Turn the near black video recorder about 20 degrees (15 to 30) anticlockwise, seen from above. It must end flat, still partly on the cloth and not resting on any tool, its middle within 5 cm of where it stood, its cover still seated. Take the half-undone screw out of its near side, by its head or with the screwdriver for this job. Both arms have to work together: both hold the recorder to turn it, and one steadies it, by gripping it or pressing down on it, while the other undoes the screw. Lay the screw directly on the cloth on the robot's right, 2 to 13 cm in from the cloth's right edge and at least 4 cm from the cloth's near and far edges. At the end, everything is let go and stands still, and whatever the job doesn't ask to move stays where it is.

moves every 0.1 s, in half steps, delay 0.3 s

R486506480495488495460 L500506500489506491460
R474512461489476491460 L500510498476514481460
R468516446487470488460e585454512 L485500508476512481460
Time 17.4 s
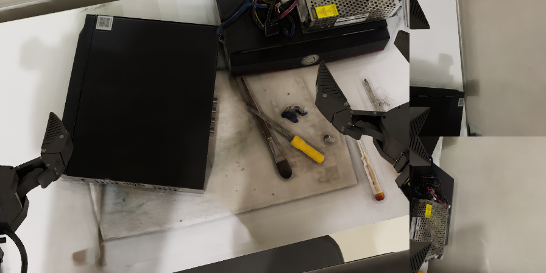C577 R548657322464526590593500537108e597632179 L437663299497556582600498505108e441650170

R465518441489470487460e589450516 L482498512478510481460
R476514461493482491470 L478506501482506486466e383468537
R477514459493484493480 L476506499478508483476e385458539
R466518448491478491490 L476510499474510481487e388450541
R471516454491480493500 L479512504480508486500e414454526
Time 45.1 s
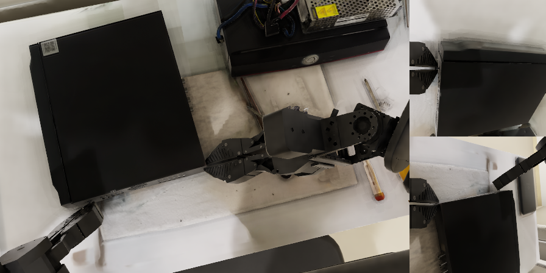C577 R500687283427568492492502600003e622633242 L459689267540574554578442522004e380589193

L501502494510500465496
L500502496510498465496
L500502496508498469496
L500502496507500473496
L500504496504500486496
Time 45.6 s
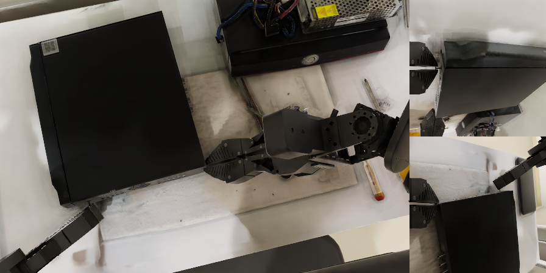C577 R500687283427568492492502600003e622633242 L460688266560553560555418517004e380589193

L498504498
hold
hold
hold
hold
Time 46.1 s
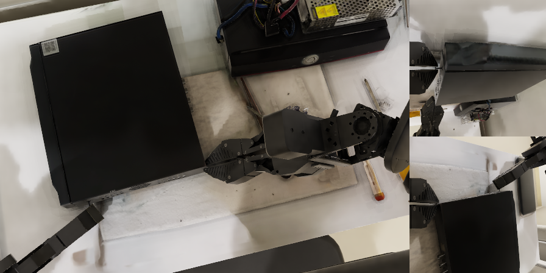C577 R500687283427568492492502600003e622633242 L460688266565543562545412514004e381593192

hold
hold
L503502494
L503500490
L503500488
L504498486
L503498492
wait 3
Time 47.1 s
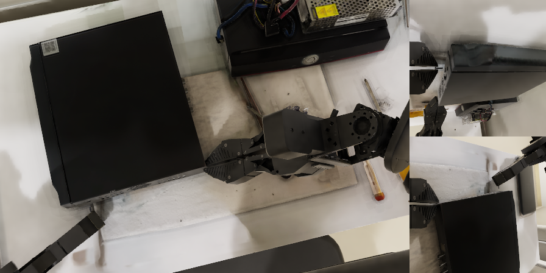C577 R500687283427568492492502600003e622633242 L461689264565544562545412515004e381593192

R502500502500500500524 L500484498
R502498502500500500524 L501472494
R514488502500500500519 L512458501495504507496
R526480501500498500507 L523446509490506515496
R541472507502510502500 L541442527492508515496
R551468510503524506500 L554450535492508515496
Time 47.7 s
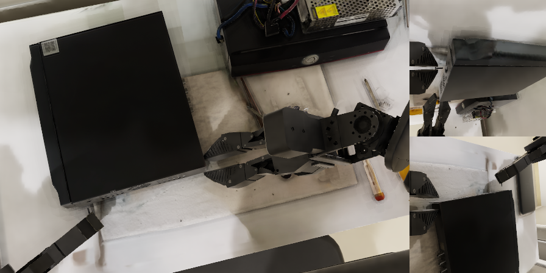C577 R501687283427568492492502600021e623632242 L461685263565545561547413515004e380589192

R542480503501520506500 L541462531497506510496
R550486500500518504517 L544468533499506508496
R561480509501520506517 L550480536494506513496
R564484507502520504513 L558470541497506510496
R568490506502520504505 L555474543497504508496
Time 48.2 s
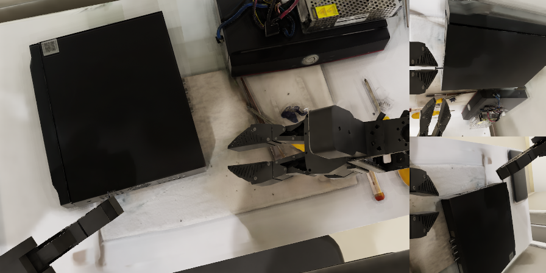C577 R511679286423564505506500600029e632622232 L471676268560560552560423520004e380584195

R570486508501520506500 L557480543497504510496
R575488511499522506500 L561480545497506510496
R548496504500514502500 L540484533500504504496
R550498506500514502500 L538488535499504506496
R561488513501518506500 L548498538495504511496
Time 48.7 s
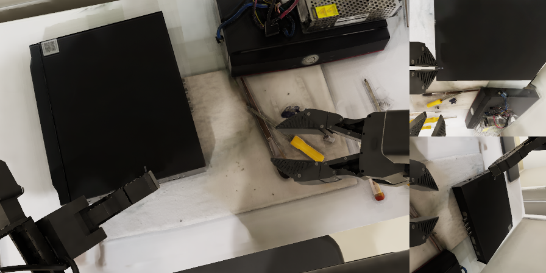C577 R528673289421558520523499597041e637611215 L485673277555570545569431522004e383602198

R577490517501522506500 L563488550497504510496
R549496510502514502500 L538492533499504506496e542574533
R545498507500516502500 L541496531499504506496e548566538
R553492512501518506500 L548506538495502509496
R565492514501522506500 L563500544495506509496
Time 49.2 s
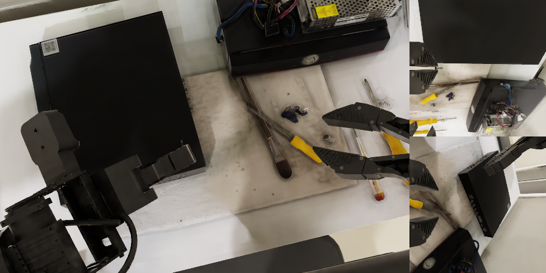C577 R540671292422555530535499593041e634607199 L495672284551575541575437521004e391623206

R543496509502514502500 L539502529497504508496
R538498506502514504500 L539504531497504508496
R543494509501518506500 L548514534493504511496
R551496508501522506500 L562510541495506511496
R530498505502514504500 L558516541494506513496
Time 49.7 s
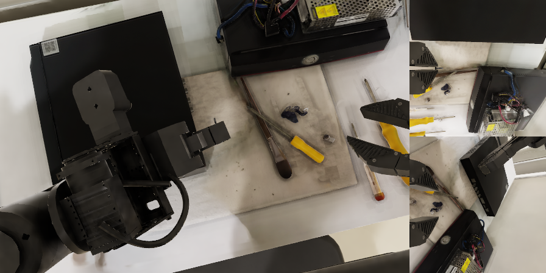C577 R552669295425550543549499587041e629605188 L507674293545582536581446522004e407638221

R512502501 L558520541492506513496
L550520534493506511496
L546528534492506513496
L546538534492506517496e556478571
L537528524494506513496e537472561
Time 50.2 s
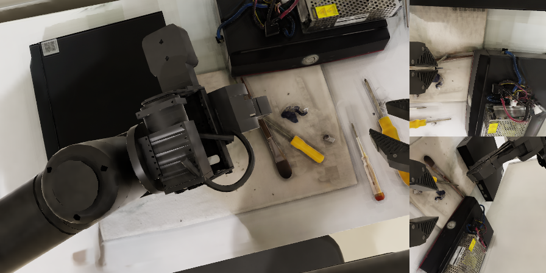C577 R559668296428548551558500582041e626604182 L521678302538588528587456521004e423642238

L525534523494506515496
L526548521490506517496
L517542512493504511496
L503530506e499476524
L500518502e486474520
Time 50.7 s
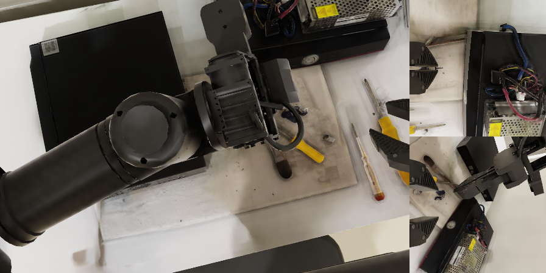C577 R559668296428548551558500582041e625604182 L530688308527594520594470518004e434638251

L494512503
L498506502500500500514
L498502502500500500506
hold
hold
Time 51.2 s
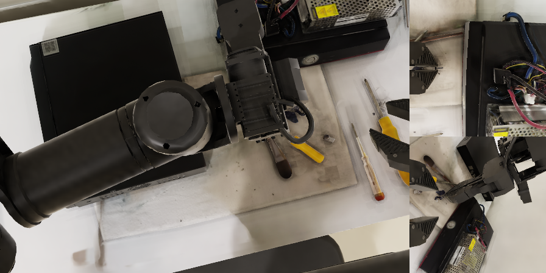C577 R559668296428548551558500582041e625604182 L531692308525595518594472518005e436635255

hold
hold
L500488500
L500476500
L498458500506498501500e486476516
L496448498512496501500e482472518
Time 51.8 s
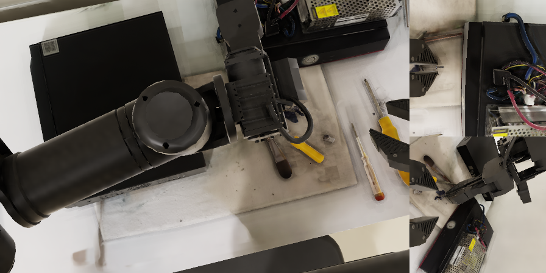C577 R559668296428548551558500582041e625604182 L531692308525595518594472518011e435634256

L494450485512498503534
L494458481508500501534
L494466483508500501526
L495474489506498501510e484474514
L497480488504498500500e484466520
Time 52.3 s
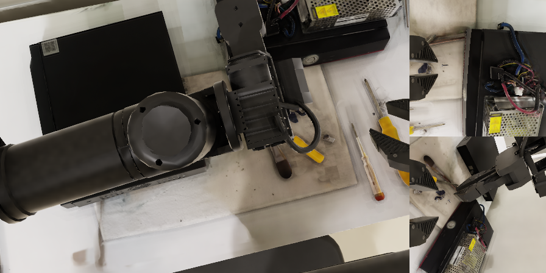C577 R559668296428548551558500582041e625604182 L529681306523594525594472518035e432630258

L493482493506500503500
L495486489
L495488491504500500500
L495488493e488472515
L497488492504498500500e488464521
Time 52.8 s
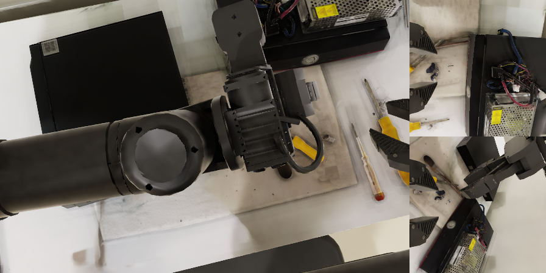C577 R559668296428548551558500582041e625604182 L528676303522593529594472518044e429626260

L495486495506498501500
L499494494
Le497490506
Le499490506
hold
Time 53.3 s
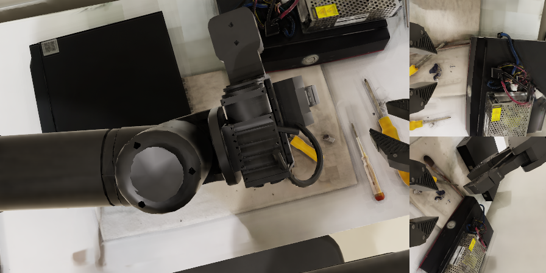C577 R559668296428548551558500582041e625604182 L527673302522592532594471518044e427622262

hold
hold
hold
hold
hold
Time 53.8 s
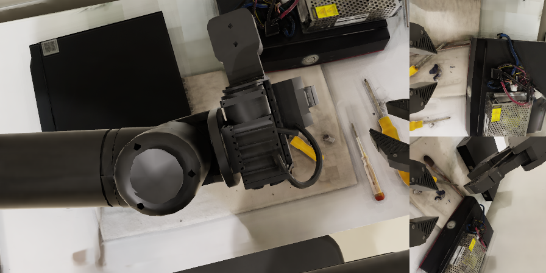C577 R559668296428548551558500582041e625604182 L527673302522592532594472518044e427621263

hold
hold
hold
hold
hold
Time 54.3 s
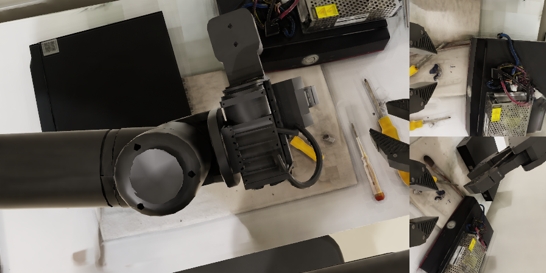C577 R559668296428548551558500582041e625604182 L527673302522592532594471518044e427621263

hold
hold
hold
hold
hold
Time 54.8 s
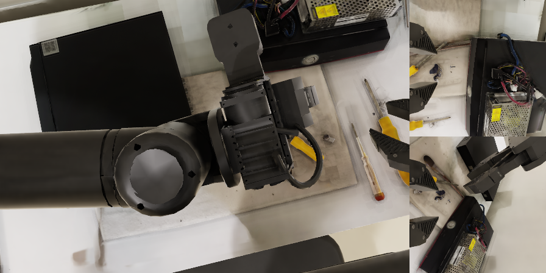C577 R559668296428548551558500582041e625604182 L527673302522592532594471518044e427621263

done
